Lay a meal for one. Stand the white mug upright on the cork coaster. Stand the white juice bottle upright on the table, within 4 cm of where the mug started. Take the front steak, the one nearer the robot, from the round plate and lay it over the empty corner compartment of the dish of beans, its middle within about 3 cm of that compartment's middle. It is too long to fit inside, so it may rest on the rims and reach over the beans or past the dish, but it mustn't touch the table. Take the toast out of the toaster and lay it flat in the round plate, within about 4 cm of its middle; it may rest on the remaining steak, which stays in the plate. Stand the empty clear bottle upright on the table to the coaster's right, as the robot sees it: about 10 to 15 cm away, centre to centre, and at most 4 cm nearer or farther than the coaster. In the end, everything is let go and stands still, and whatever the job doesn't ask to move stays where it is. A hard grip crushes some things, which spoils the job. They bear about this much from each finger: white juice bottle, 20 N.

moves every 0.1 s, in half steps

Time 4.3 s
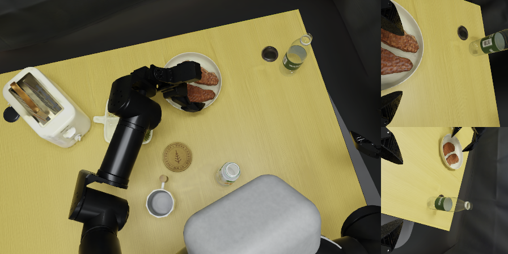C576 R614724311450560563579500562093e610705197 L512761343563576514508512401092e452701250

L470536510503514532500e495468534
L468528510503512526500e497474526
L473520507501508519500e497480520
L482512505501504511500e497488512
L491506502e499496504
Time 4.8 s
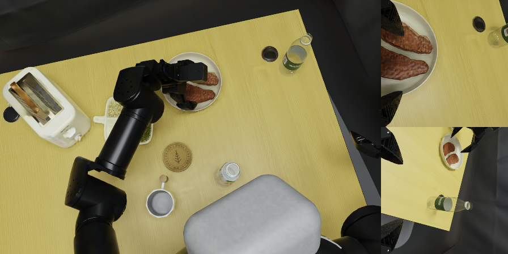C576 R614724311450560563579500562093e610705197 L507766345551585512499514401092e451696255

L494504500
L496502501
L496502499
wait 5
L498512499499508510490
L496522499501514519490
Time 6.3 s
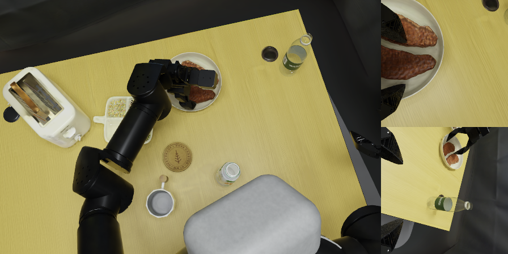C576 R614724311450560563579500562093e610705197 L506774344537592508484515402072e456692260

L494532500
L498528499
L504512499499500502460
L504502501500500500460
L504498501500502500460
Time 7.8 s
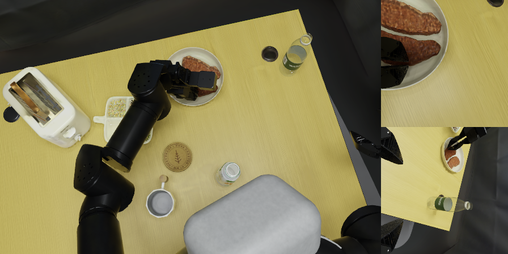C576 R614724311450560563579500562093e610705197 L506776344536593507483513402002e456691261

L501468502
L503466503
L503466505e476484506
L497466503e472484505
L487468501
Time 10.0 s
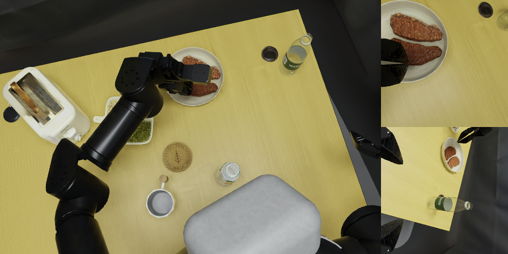C576 R614724311450560563579500562093e610705197 L501760342536593507483514403000e443687259

L490522497
L487530494
L483532493
L485530496
L483530495
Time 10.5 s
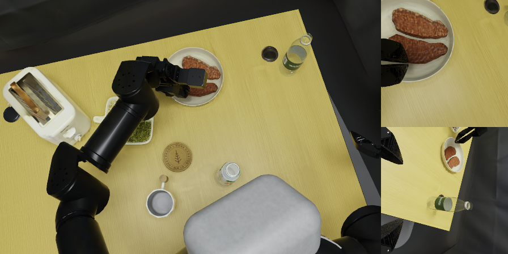C576 R614724311450560563579500562093e610705197 L498766342536593508483515403000e443688259

L485530494
L485530494
L489522495
L493524496
L499528498
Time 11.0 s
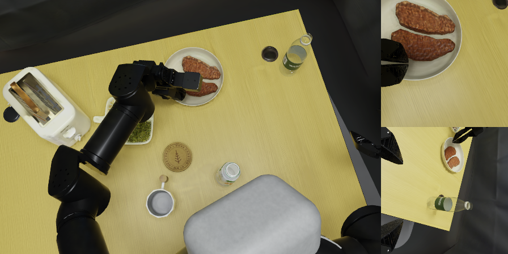C576 R614724311450560563579500562093e610705197 L495772342536593508483515403000e444689258

L501534496
L505530495
L498518485
L495506474
L488502470e462502479
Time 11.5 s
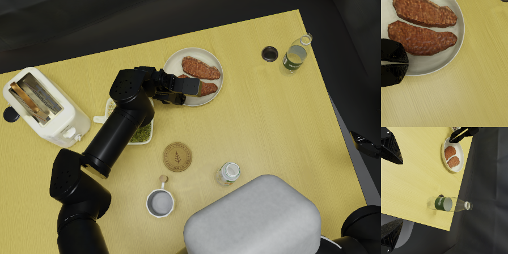C576 R614724311450560563579500562093e610705197 L495776339536593508483515403000e443691256

L488502470e464502480
L484506468
L491496479
L496484493
L499476502
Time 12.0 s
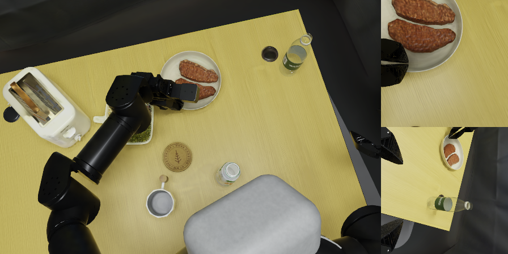C576 R614724311450560563579500562093e610705197 L494774335536593507483514402000e438691254

L502470509
L505474512501498498514
L509482513501498498509
L517490515500498500538
L520492516500498500532
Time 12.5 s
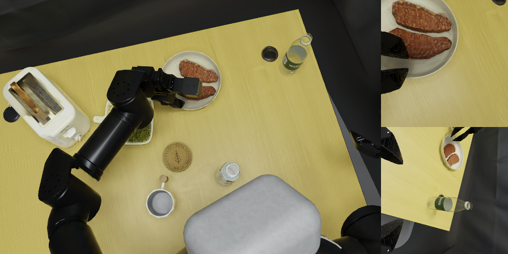C576 R614724311450560563579500562093e610705197 L495770337536593507484514402015e439690255

L521494514500498500524
L515496513500498500508
L515496513
L513498512
L510498507
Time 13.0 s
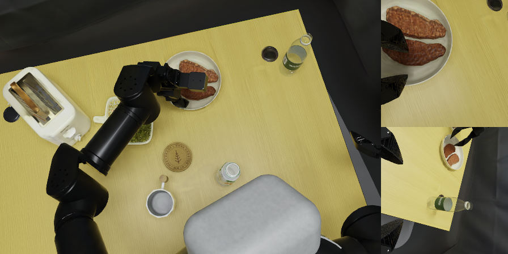C576 R614724311450560563579500562093e610705197 L499768340536593508485514402039e443689258

L510498507500498500532
L510498507500498500532
L510496507502500501525
L508496508502500501509
L509498507
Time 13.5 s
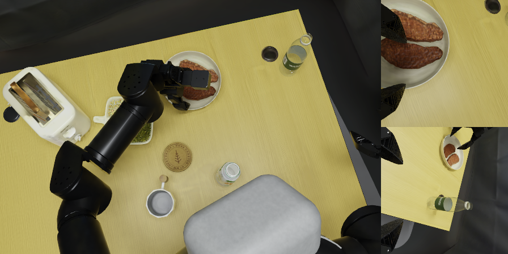C576 R614724311450560563579500562093e610705197 L501768342536593508486514402071e445688259

L509498507
L507500506e506488510
L507498506499498502500e503488511
L503498505
L507498504
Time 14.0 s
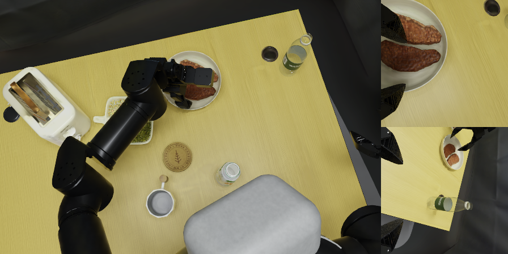C576 R614724311450560563579500562093e610705197 L503768343535593509487514402071e446687261

L507500504
L509500505
L509498505
L509498505
L509498505
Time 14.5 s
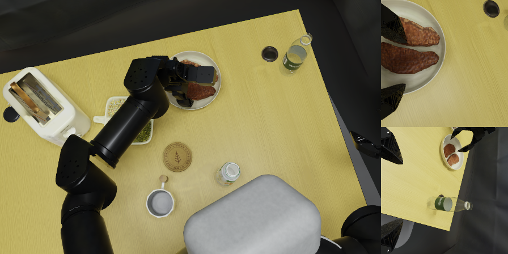C576 R614724311450560563579500562093e610705197 L504768344535593509487514402071e448686262

L508498502
L504498501
hold
hold
L508510502498496499500
L512520508
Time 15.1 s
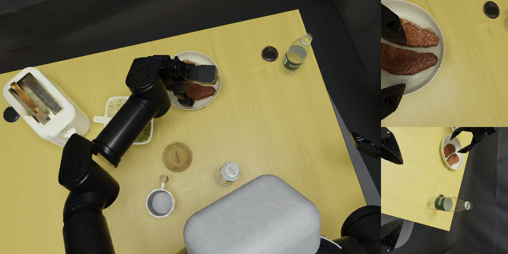C576 R614724311450560563579500562093e610705197 L505768345535593509488514402071e450686263

L514526508498494499500
L512528508498494499500
L510522503
L506524500
L502530499
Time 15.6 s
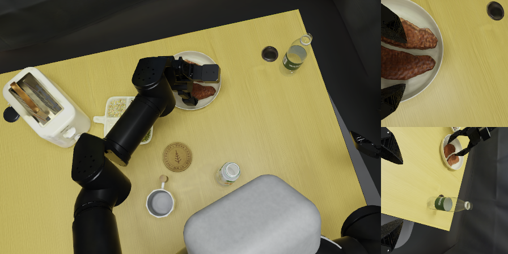C576 R614724311450560563579500562093e610705197 L507774347535593509491514401071e456687264

L501534496
L499534496
L501528496
L501518496498498501460
L501506496498500499460
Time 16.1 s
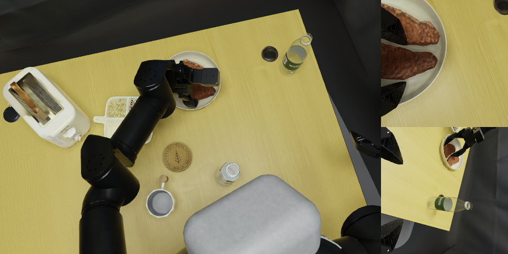C576 R614724311450560563579500562093e610705197 L507780347535593509491513401060e460687264

L501502498498500499460
L501502498500500500460
L498502499500500500460
L498502499500500500460
L498490499
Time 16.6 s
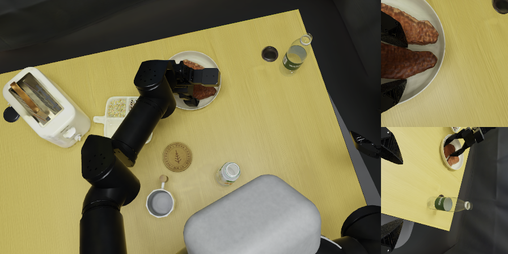C576 R614724311450560563579500562093e610705197 L508780347535593508491512401056e460687264

L498478499
L499468502e472486505
L501466504e472484505
L495466505
L500468500
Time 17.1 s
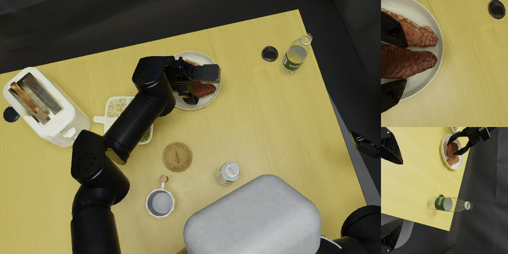C576 R614724311450560563579500562093e610705197 L507773346535593508491512401056e455685265

L502476501
L501476502
L501470502
L501464504
L503464503
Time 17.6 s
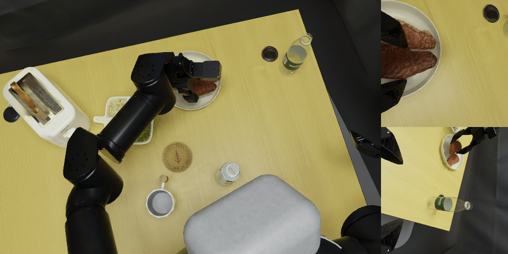C576 R614724311450560563579500562093e610705197 L507767346535593508491512401056e452684265

L501466502
L501464502
L501474504
L501486504e492486506
L501494502e495488505
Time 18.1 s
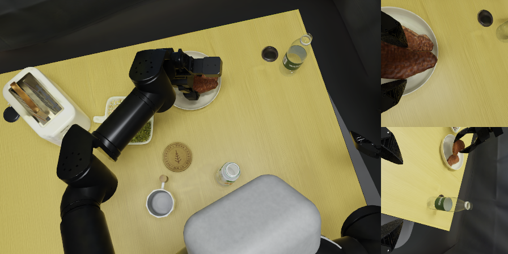C576 R614724311450560563579500562093e610705197 L508762346536593508491512401056e449682265

L498496501
L500498500
hold
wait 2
L500500500e501502498
L504504495500496500490e502512492
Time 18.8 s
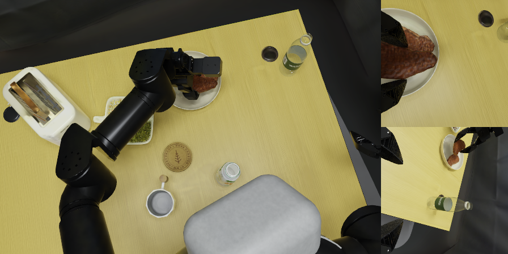C576 R614724311450560563579500562093e610705197 L507761347535593509492513401056e449682265

L505510489500490500490e502528484
L507514483499486498490e505542474
L500514484499480496490e505552466
L488510484499470496490e506560456
L471508484500462494490e506564448
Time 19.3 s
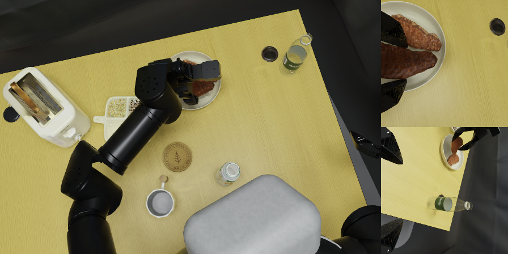C576 R614724311450560563579500562093e610705197 L505764344533593516511513401056e450693257

L450506484500454494490e507566440
L422508480500446494490e509566432
L397508473498440493490e508564426
L376512459498434493490e508560421
L361514448499430496490e509552417
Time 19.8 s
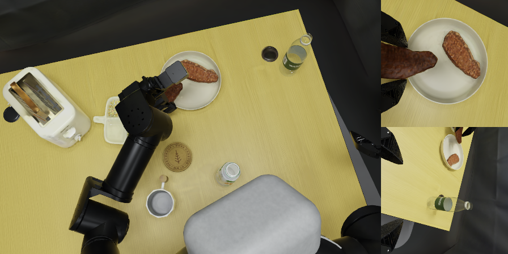C576 R614724311450560563579500562093e610705197 L479766338522592531558513420056e452708240

L355516432497432497490e508546419
L354516422497434497490e507538423
L367514417498440499490e505530429
L387512421498450501490e507522440
L416508435498462501490e504514455
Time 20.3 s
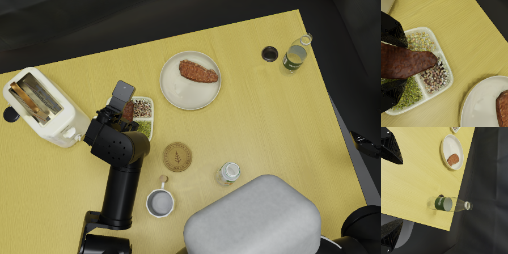C576 R614724311450560563579500562093e610705197 L446769319504593536590512459056e453716224

L449504459500478500490e504508472
L482502483500492500490e501504488
L495502495
hold
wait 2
L500512500
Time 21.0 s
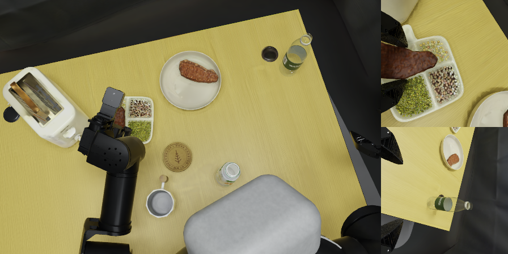C576 R614724311450560563579500562093e610705197 L441769316501593536593513465056e454717221

L500524500
L502532499
L502534499
L501528498
L502518499499500498517
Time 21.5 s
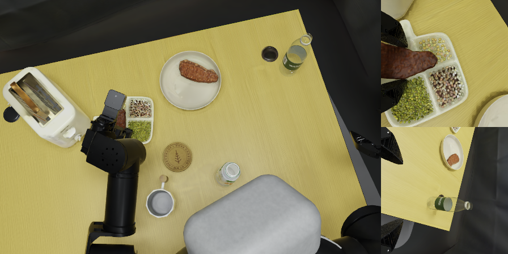C576 R614724311450560563579500562093e610705197 L441776316501593536593513465057e456718219

L502506499501500498517
L502502499501500498515
L502502499500500500507
hold
hold
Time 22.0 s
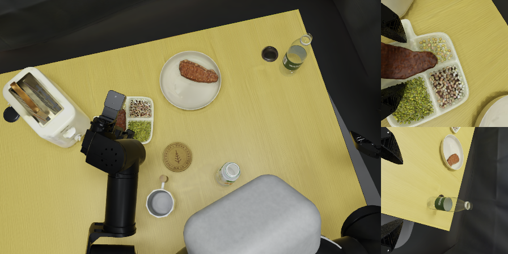C576 R614724311450560563579500562093e610705197 L441776316501593536593513465072e456718219

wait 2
L502490501
L500476500
L497466503e473492509
L495464505e473492509
L497476503
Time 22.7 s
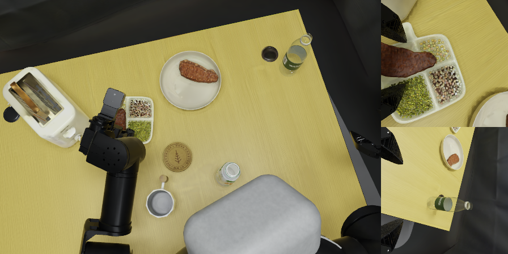C576 R614724311450560563579500562093e610705197 L441771316501593536593512465072e454717220

L498476501508490500500
L497472497516480500500
L502476494515482500500
L503478490515480498495
L498472493518478501495
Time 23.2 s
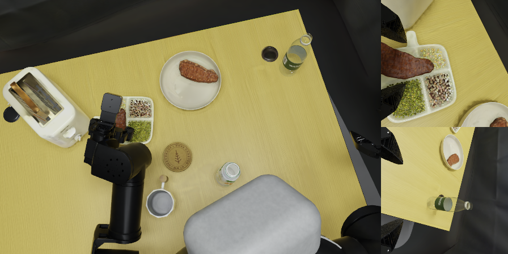C576 R614724311450560563579500562093e610705197 L441765315494588547597517481070e460719216

L500476492515480498495
L500478492515480498495
L498472493516478500500
L504478493515482498500
L502476492515482498500
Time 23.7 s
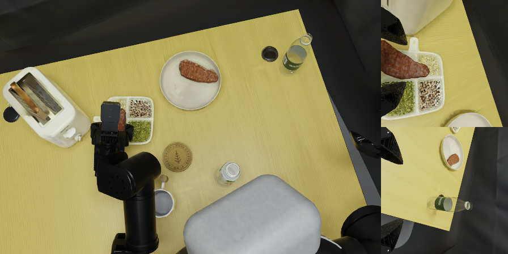C576 R614724311450560563579500562093e610705197 L441759314484581557598519500065e471720210

L496472491516478500500
L500474494515482500500
L500474492515482500494
L496472491518478501494
L494474490515482500495
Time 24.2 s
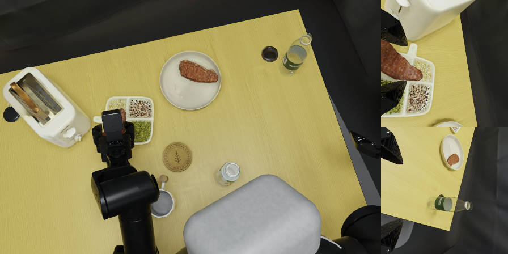C576 R614724311450560563579500562093e610705197 L441753313473572564596518520060e473721202

L491474489515480500495
L492470492518478501500
L489476489514480502500
L491478487515480500500
L496472493516478500500
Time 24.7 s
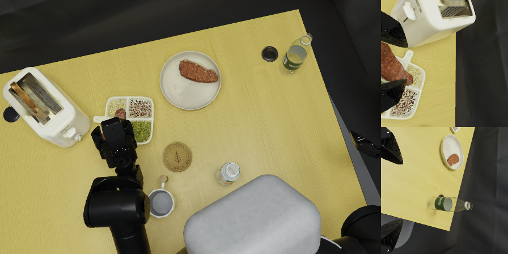C576 R614724311450560563579500562093e610705197 L440746311461562568591515539056e474720194

L495480488512482501500
L500480492515484500494
L502474492518480501494
L504480493515484500500
L507496496504494499500
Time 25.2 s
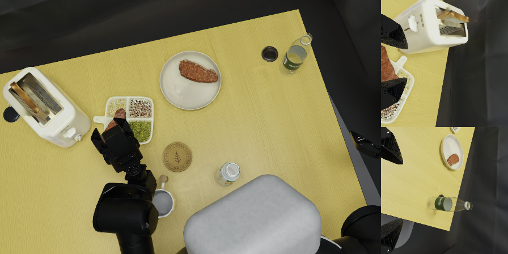C576 R614724311450560563579500562093e610705197 L439740309449553568583509555051e476719187

L504502499e488500497
Le488500499
hold
hold
hold
L478494512502498501500e483502510
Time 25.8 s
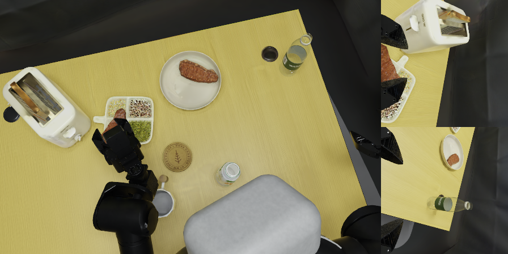C576 R614724311450560563579500562093e610705197 L439740310450554568583509555050e473719189

L423480537508492502500e450508536
L348452559515482506500e415508567
L299424566521472506500e395500585
L298408553522470502500e400490582
L352426531516478500500e430488557
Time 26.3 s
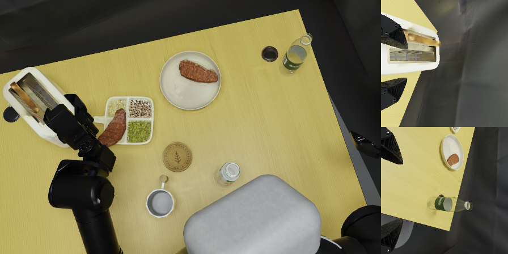C576 R614724311450560563579500562093e610705197 L404726323438544565573501568050e455719202

L428462511508488502500e468492526
L483492501
hold
hold
hold
L490506497
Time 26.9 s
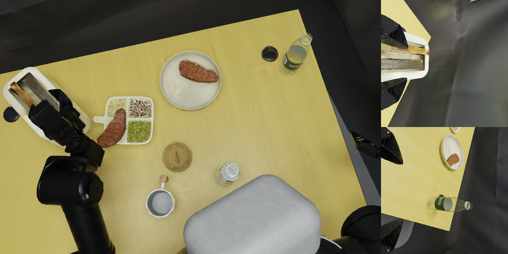C576 R614724311450560563579500562093e610705197 L398724324436542564571500571050e451718205

L480514497
L473520492
L472520490e465490478
L472518490e459488476
L472520490
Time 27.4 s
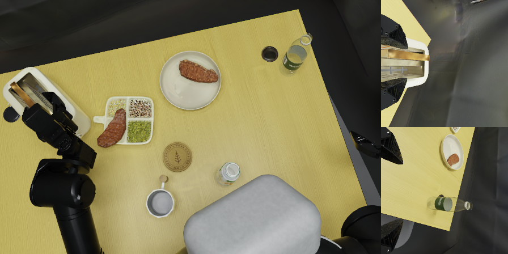C576 R614724311450560563579500562093e610705197 L392727323436542564571500571050e446717202

L485516494
L485516496
L480518498
L474524495
L481518495e480492488
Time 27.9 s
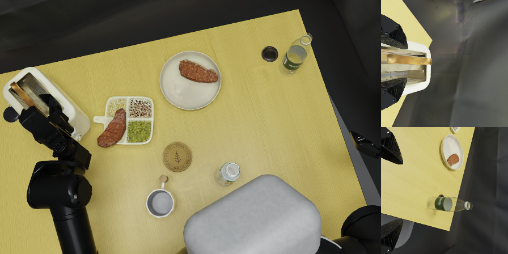C576 R614724311450560563579500562093e610705197 L388731323436542564571500571050e444716200

L483518501e481492495
L487522509
L489526511
L486524513
L489518509
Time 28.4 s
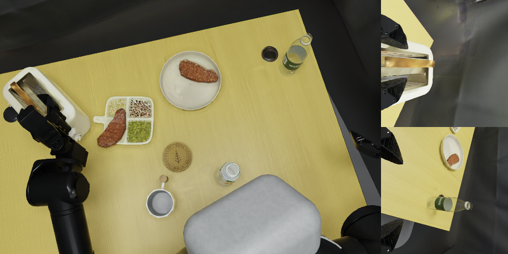C576 R614724311450560563579500562093e610705197 L385737325436542564571500571050e441715201

L495508505500502500460
L499500502500502500460
L498500499500500500460
L499500498500500500478
L499500498500500500490
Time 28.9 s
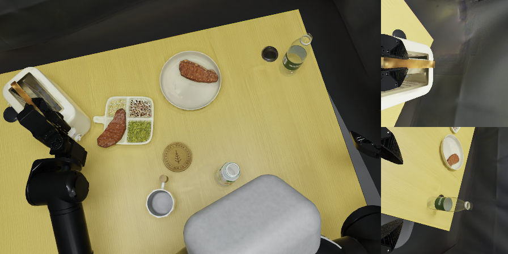C576 R614724311450560563579500562093e610705197 L384737325436542565571500570010e441715201

L501502498500500500491
L500500500500500500491
L500500500500500500491
L500488500
L500476500
L498466501
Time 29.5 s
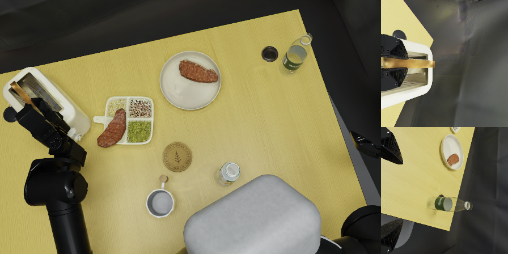C576 R614724311450560563579500562093e610705197 L385735325436543564571500570010e440715201

L498462501
L498464501
L498464501
L498464501
L498474501
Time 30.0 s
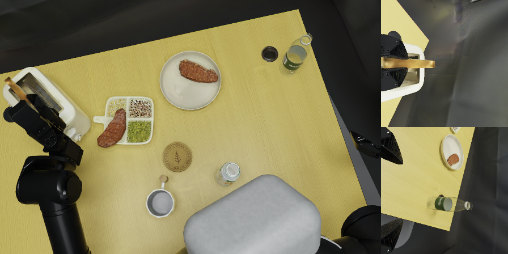C576 R614724311450560563579500562093e610705197 L385727325436542565571500570010e439714203

L498474501
L498472499
L496464501
L496464501
L498464501
